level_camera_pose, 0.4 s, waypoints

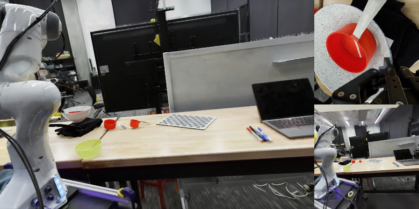R -607 259 1144, 39 92 7, -91 39 -14, 5. Camera 386, -3 23 97, 99 12 0
R348565536539592507409539486005

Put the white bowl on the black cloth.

R347570538542590507411543485000
